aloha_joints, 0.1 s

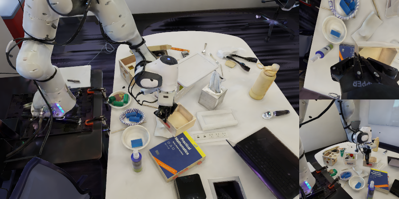R joints -1 28 -15 -129 -6 157 53, 515 -179 199, -3 -15 -99, 89 45 -9, 5. Camera 353 -753 1087, 9 62 -78, 99 -14 0
[-0.023, 0.482, -0.265, -2.253, -0.113, 2.741, 0.925, 0.06]

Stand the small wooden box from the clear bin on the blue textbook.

[-0.298, 0.572, -0.142, -2.189, -0.080, 2.827, 0.788, 0.00]
